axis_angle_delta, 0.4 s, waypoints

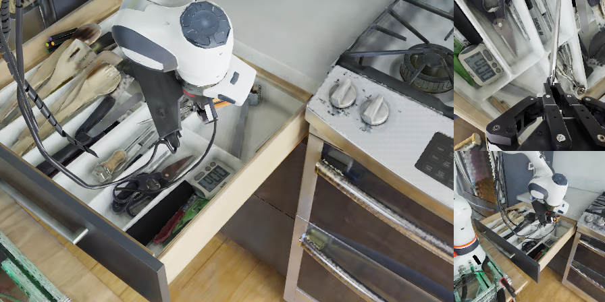R 482 -128 1, 27 36 -90, 36 83 44, 11. Camera -77 -723 827, 47 44 -76, 68 -73 0

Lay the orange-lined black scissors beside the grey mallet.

position: 10.0 -2.0 -6.2; rotation: -0.22 -0.45 -0.87 6.3; gripper: 0.0
